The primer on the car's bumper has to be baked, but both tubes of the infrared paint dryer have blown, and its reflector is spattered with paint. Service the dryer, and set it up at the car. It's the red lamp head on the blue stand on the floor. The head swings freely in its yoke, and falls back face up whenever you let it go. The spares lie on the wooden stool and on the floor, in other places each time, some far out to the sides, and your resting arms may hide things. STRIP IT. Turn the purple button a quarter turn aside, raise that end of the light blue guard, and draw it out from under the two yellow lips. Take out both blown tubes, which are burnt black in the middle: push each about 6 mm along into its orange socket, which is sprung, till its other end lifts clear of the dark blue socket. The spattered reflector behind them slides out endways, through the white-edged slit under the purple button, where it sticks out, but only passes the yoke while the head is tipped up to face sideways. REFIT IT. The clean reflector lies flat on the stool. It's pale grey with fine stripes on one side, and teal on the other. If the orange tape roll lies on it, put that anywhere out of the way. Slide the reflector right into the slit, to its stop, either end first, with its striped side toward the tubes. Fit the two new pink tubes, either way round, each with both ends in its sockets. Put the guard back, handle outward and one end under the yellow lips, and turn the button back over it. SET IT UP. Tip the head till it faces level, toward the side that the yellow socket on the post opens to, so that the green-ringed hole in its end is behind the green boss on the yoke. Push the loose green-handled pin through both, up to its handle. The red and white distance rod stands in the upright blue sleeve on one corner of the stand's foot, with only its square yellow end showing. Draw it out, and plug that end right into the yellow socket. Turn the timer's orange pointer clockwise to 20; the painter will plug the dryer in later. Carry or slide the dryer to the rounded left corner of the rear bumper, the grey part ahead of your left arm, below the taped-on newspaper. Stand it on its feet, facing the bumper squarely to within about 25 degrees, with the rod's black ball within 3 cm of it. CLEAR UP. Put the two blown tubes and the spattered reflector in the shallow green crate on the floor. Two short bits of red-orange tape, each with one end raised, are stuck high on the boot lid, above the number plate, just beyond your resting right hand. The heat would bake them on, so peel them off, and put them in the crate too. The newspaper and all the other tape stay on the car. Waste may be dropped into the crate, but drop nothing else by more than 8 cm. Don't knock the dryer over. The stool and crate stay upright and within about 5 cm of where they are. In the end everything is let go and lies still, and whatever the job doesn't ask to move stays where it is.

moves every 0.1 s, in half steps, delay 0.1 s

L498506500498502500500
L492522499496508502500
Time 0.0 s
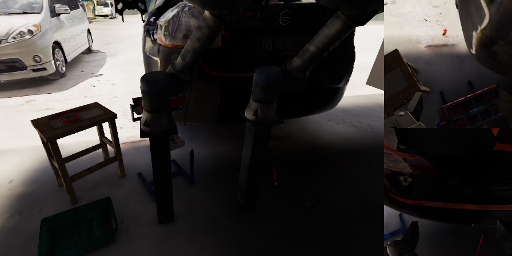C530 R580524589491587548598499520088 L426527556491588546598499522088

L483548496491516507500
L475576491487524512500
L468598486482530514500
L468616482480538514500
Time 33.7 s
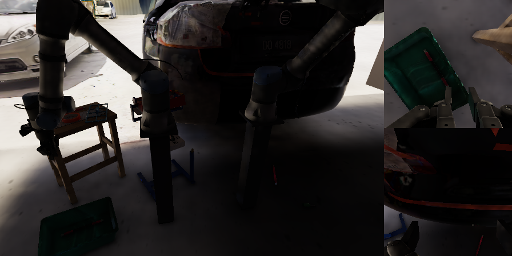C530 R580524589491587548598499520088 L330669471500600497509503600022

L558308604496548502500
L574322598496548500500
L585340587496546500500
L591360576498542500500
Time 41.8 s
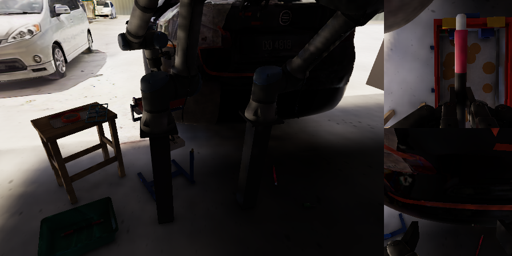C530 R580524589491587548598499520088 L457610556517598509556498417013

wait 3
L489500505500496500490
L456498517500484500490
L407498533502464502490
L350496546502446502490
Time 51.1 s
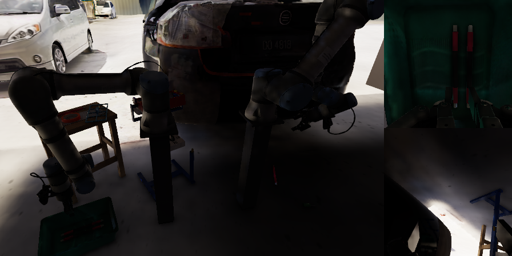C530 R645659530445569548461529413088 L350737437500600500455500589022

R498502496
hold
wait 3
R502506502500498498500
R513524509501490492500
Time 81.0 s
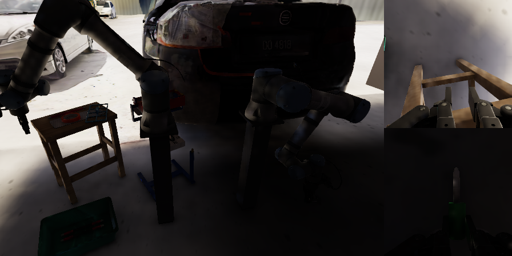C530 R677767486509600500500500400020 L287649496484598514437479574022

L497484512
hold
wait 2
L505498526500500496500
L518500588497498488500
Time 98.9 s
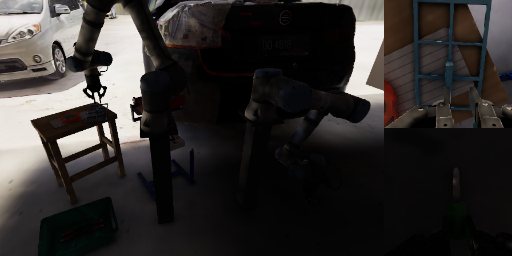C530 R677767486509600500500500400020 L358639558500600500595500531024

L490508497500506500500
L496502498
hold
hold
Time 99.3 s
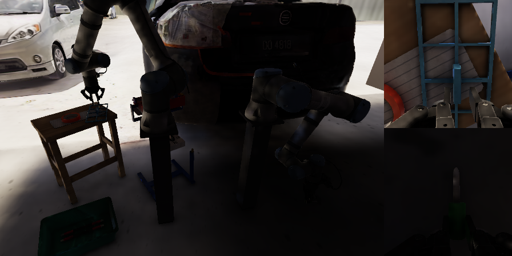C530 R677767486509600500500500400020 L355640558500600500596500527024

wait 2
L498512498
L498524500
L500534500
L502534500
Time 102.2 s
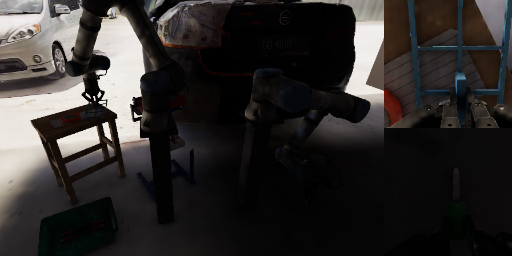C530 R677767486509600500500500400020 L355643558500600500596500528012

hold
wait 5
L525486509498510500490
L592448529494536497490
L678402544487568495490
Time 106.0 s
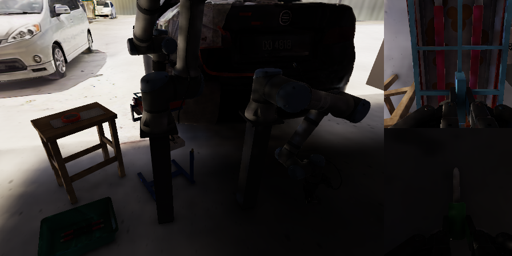C530 R677767486509600500500500400020 L453617545490599498556503417012

L500512500
L500514500
L502510502
L506506503502500500490
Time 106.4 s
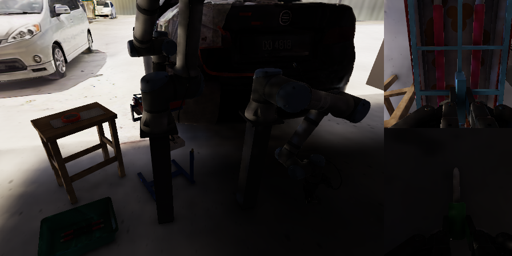C530 R677767486509600500500500400020 L453619545490599498556503417012

L509502505
L511500507
L509500505
L509500507500500498490
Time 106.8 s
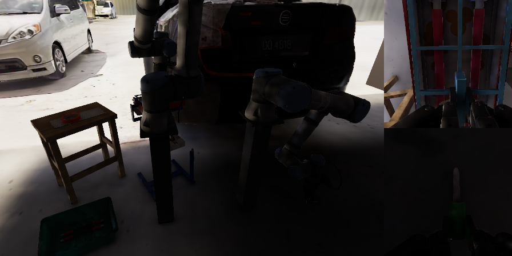C530 R677767486509600500500500400020 L454619546490600498556504417012

L504504504502500496490
L502506504503500494490
L500508500505502493490
L500508500505502491490
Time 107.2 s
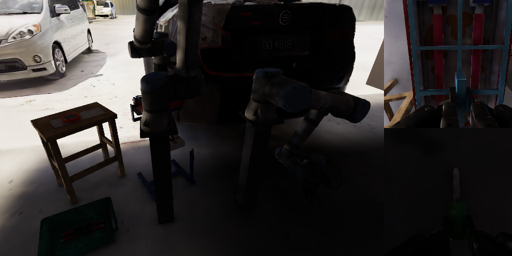C530 R677767486509600500500500400020 L455620546493600500556504417012

L500508500505500491490
L498508500505500491490
L500504500
hold
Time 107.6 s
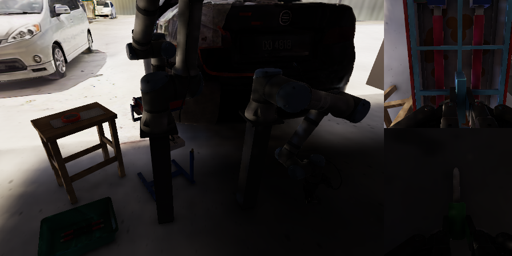C530 R677767486509600500500500400020 L455621546498600502555503417012

L500500500500500500514
L500500500500500500514
L500500500500500500514
L500500500500500500507
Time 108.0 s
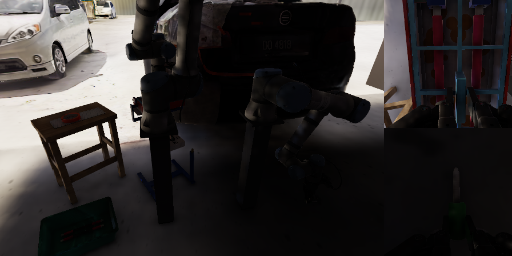C530 R677767486509600500500500400020 L455622546498600503555503417026

hold
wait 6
L500488500
L500476500
L500466502
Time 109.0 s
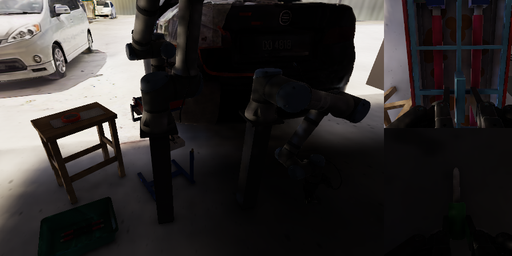C530 R677767486509600500500500400020 L455620546498600503555503417026

L500466502
L500466502
L498476500
L498488500
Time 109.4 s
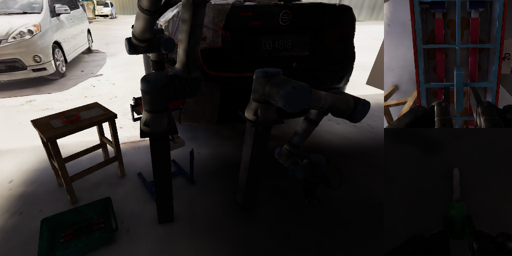C530 R677767486509600500500500400020 L455614546498600503555503417026

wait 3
L496500500500496500500
L487498495500484500500
L473498491500466500500
L460496483500450498500
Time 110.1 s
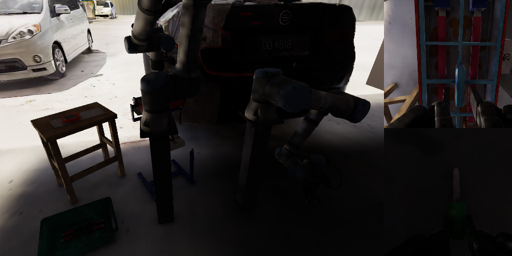C530 R677767486509600500500500400020 L454614546498600503560504420026

L449498476500436498500
L442498471500424498500
L438498467500416498500
L435496461500410496500
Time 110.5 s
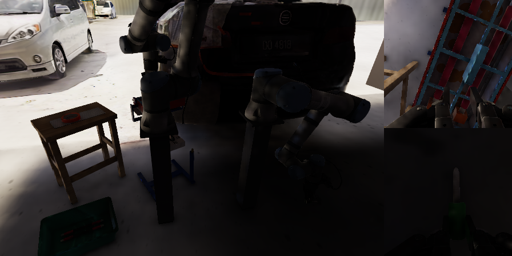C530 R677767486509600500500500400020 L443613541498600502590503456026

L437496457500408496500
L440496455500408496500
L445498456500412498500
L451498457500416498500
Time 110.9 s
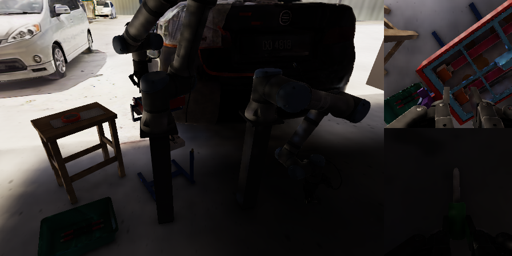C530 R677767486509600500500500400020 L432612533499600501599501512026

L459500460500426498500
L468498466500438496500
L477500475500454498500
L486500484500470498500
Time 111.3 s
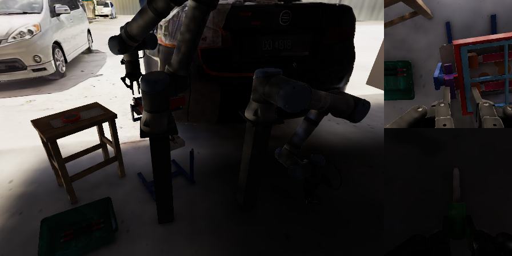C530 R677767486509600500500500400020 L426612528500600500588500547026

L493500493500486500500
hold
hold
hold
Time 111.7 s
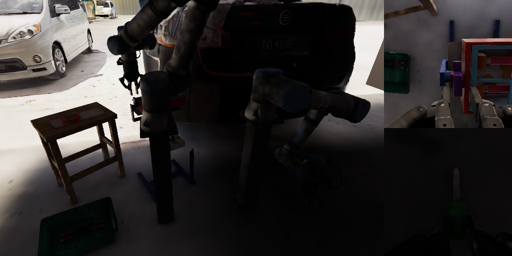C530 R677767486509600500500500400020 L424612526501600500583499556026

hold
L500512500
L500524500502500502500
L500532500504500504500
L500530500504500504500
L500526500504500502500
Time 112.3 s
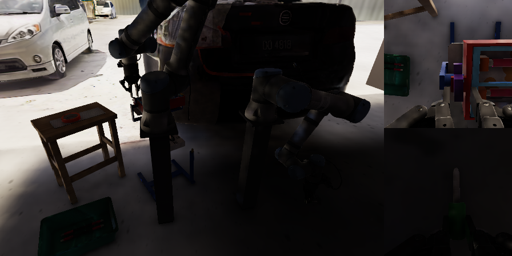C530 R677767486509600500500500400020 L424616526499600502583500556026

L500524500
L500522498504500502500
L500520500
L500512500502500502474
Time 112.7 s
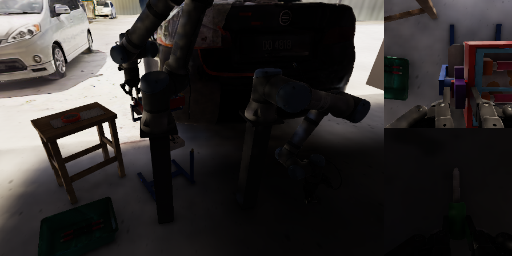C530 R677767486509600500500500400020 L424620526498600504583499556026

L500504500500500500474
L502500500500500500475
L500500500500500500487
L500500500500500500487
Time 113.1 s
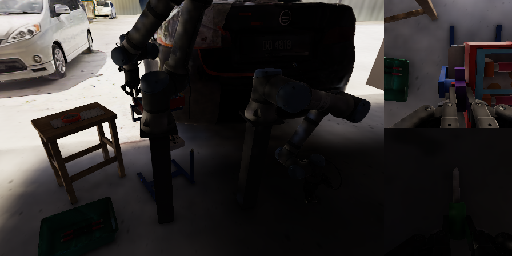C530 R677767486509600500500500400020 L424621526498600504583500556013

L500500500500500500487
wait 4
L500500500498546502490
L500500500498590504490
L500500500497626506490
L500500500497624506490
L500500500497626506490
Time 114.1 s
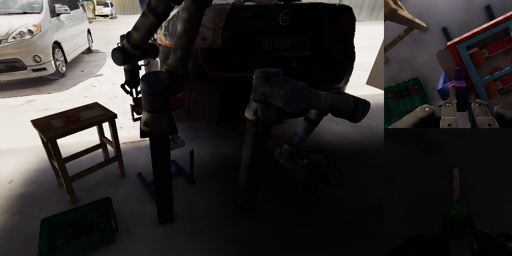C530 R677767486509600500500500400020 L424621526498600505600502505013

L498500500496624504490
L498500500496624504490
L498500500497622506490
L498500500498580504514
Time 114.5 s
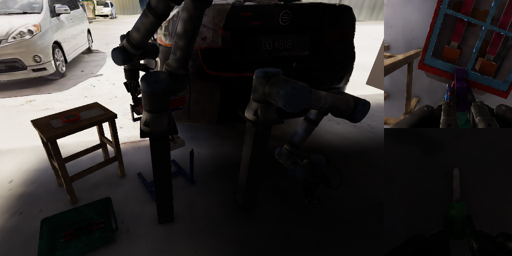C530 R677767486509600500500500400020 L424621526498600504574504433013

L500500500500534502513
L500500500500500500513
L500500500500500500506
hold
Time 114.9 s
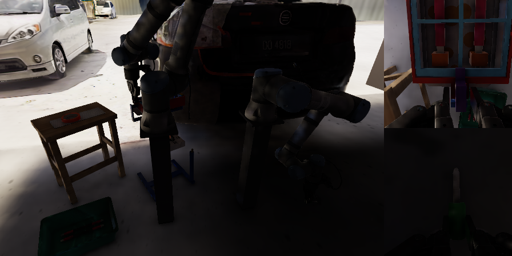C530 R677767486509600500500500400020 L424621526498600505555505417027

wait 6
L500488500
L500476500
L498466500
L500466500
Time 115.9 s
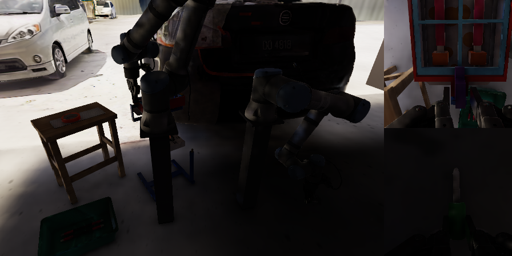C530 R677767486509600500500500400020 L424617526498600504555505417026

L500470500
L500482500
L500494500
hold
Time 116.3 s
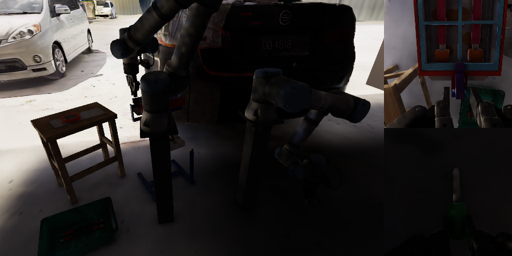C530 R677767486509600500500500400020 L424614526498600504555505417026

hold
L500500498
L499500490500506496500
L497500478501512490500
L500500468502518484500
L500498464504520481500
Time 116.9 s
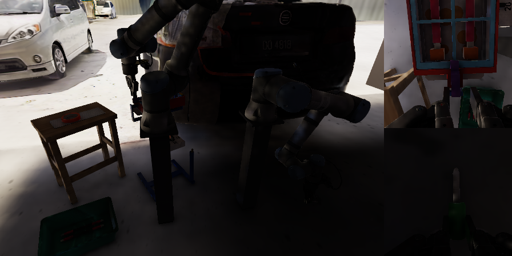C530 R677767486509600500500500400020 L424614523503600505550502414026

L502496462506522479500
L504492461510524479500
L506488463514524480500
L508486469518522482500
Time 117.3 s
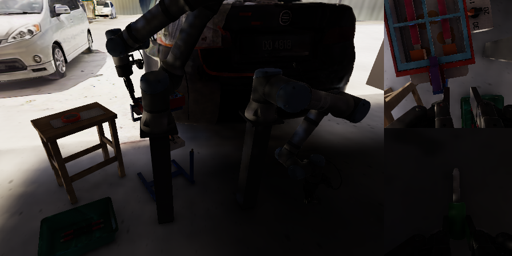C530 R677767486509600500500500400020 L424613516515599507539501408026

L509486477518518484500
L508486483519516488500
L507488487515512492500
L503492494511508495500
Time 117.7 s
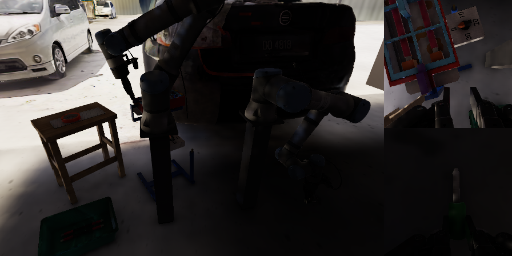C530 R677767486509600500500500400020 L426611512526595516529508405026

L502496498506504497500
hold
hold
hold
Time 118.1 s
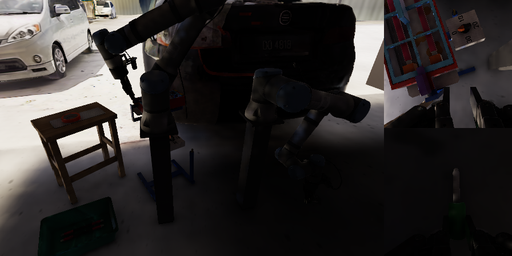C530 R677767486509600500500500400020 L426610511528594518526511404026

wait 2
L500502500502504496500
L500506498503508494500
L498508496507514489500
L498510496511518487500
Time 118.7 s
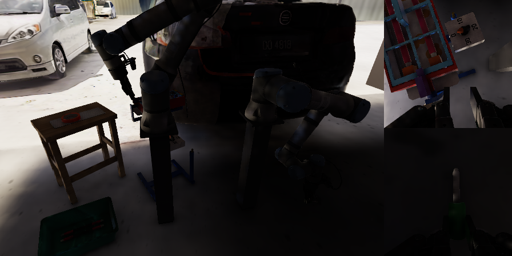C530 R677767486509600500500500400020 L426611511531593519523512403026

L496512496516522482500
L497516494520524480500
L495518495524524479500
L497520494528526479500
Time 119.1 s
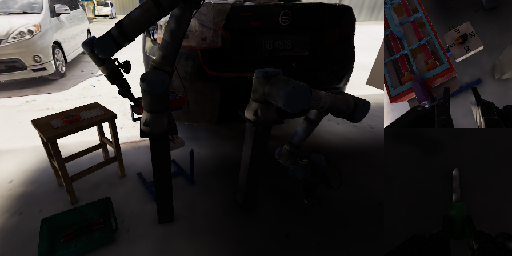C530 R677767486509600500500500400020 L426614510546586523511521403026

L495520495534528478500
L495522493540528477500
L495522493544526477500
L495524495548524478500
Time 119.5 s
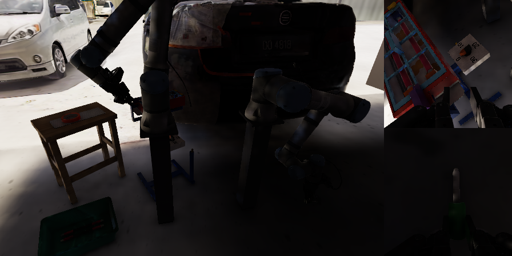C530 R677767486509600500500500400020 L426617509560574531500539408026

L495524495550522480500
L495524495554518484500
L498524496557514485500
L500524496559510487500
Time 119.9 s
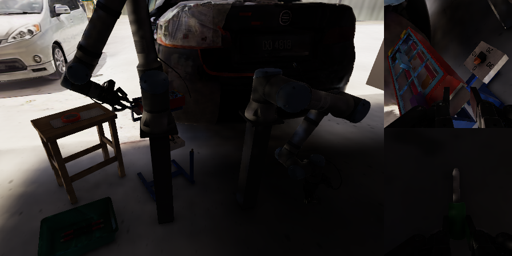C530 R677767486509600500500500400020 L425621509572554543495566425026

L500524498559506489500
L498522496557502491500
L498522498556500493500
L500522498554498496500
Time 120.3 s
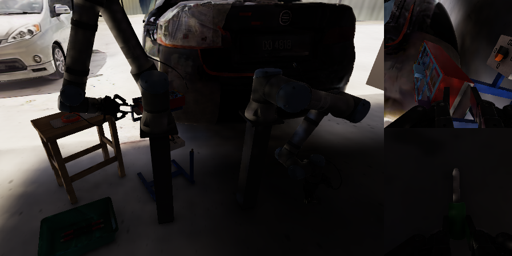C530 R677767486509600500500500400020 L425626508577528557498591458026

L502520500550496498500
L502516502544492499500
L500514502540492499500
L500514502534492500500
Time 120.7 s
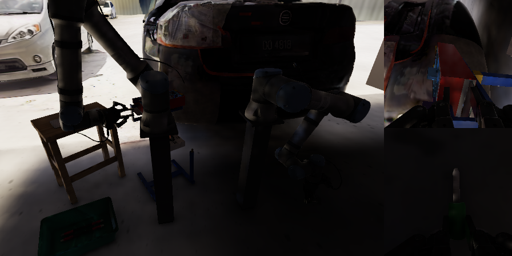C530 R677767486509600500500500400020 L425629509575509566500599486026

L500512500528494501500
L502508500520494500500
L500504500512496501500
hold
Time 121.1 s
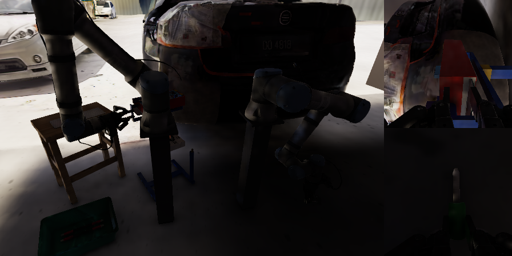C530 R677767486509600500500500400020 L425630509573500569500600500026

hold
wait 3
R501498506500496502490
R498494518500490502490
R496484539498478504490
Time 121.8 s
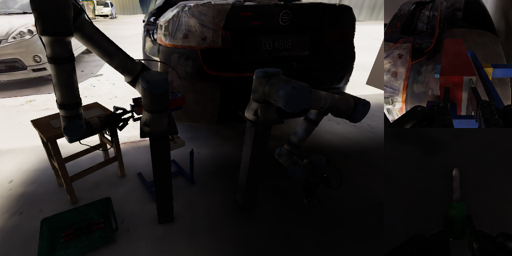C530 R676767487509600500501500400020 L425630509572499569500600501026

R491472559497464506490
R487460578495452509490
R479452593493442511490
R468444606491432511490
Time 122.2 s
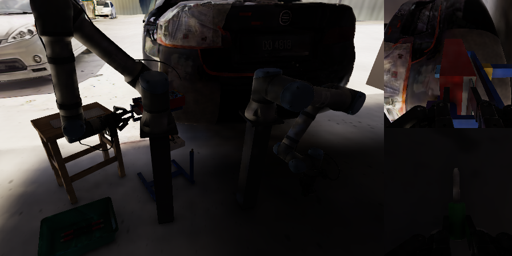C530 R674761500504600499528498404020 L425630509572499569500600501026

R455436616489422513490
R442426620490414515490
R427420617488408516490
R413412613488402516490
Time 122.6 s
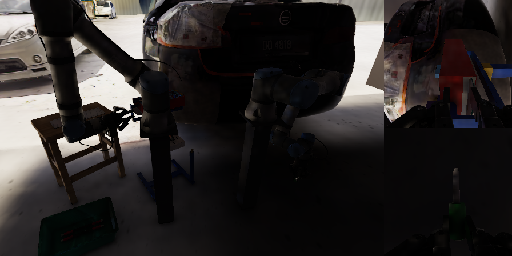C530 R664749520497600492572497431020 L425630509572499569500600501026

R397408605486396516490
R386400590484394518490
R378398573482392518490
R374394555480390518490
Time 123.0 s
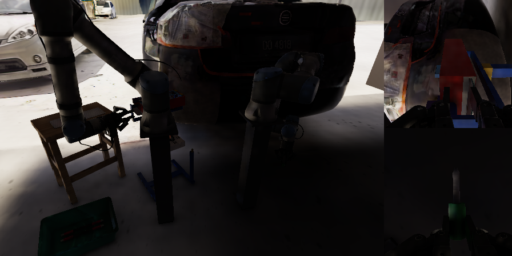C530 R647734535495598481598501481020 L425630509572499569500600501026

R375392537480388518490
R379390518478388519490
R387390501478392517490
R398392486476394517490
